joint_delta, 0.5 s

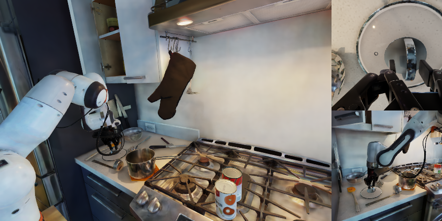R joints 5 45 34 -98 -41 141 33, 572 408 58, 14 6 -99, -46 89 -1, 40. Camera -9 -575 573, 75 61 -25, 61 -79 -9

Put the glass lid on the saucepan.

R502505497501500517501501
